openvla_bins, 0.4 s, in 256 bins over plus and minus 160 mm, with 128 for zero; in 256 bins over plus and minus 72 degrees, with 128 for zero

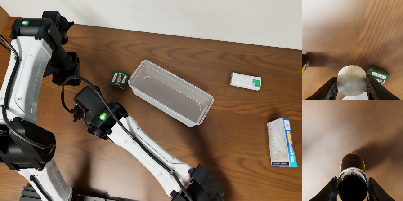R -174 78 676, -34 19 92, 41 -85 32, 28. L -258 -71 661, 0 34 94, -6 -94 34, 29. Camera 777, 1 -33 -94

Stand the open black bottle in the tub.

174 106 95 127 130 128 0 128 128 128 128 128 128 0
